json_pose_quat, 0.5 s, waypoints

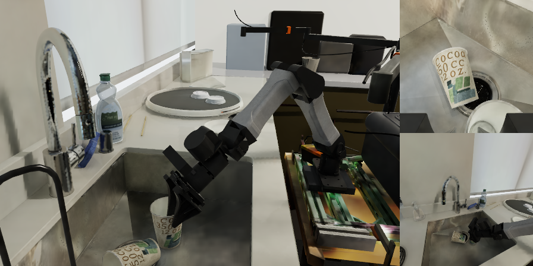R 442 354 -74, 65 45 -62, 62 -78 8, 29. Camera 280 972 403, 15 -92 -36, -99 -16 1
{"arm": {"position": [0.442, 0.354, -0.074], "rotation": [0.108, -0.843, -0.312, -0.425], "gripper": 0.029}}

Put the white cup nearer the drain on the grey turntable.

{"arm": {"position": [0.444, 0.355, -0.072], "rotation": [0.110, -0.841, -0.312, -0.428], "gripper": 0.027}}
